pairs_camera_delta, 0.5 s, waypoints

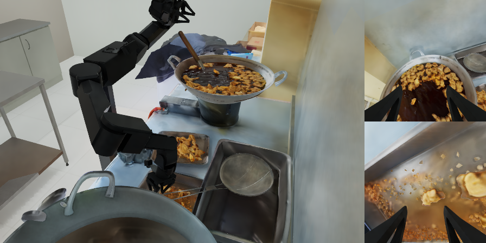R -101 289 1090, -25 89 38, 68 -12 72, 53. L 38 -505 1297, 88 46 -7, -42 73 -53, 62. Camera 924, 0 -83 -56

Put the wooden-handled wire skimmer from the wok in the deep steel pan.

R: position x=+0 y=+0 z=+0 grip=+1 | L: position x=-9 y=-14 z=+149 rotation rx=+8.8 ry=+12.1 rz=+7.2 grip=+1
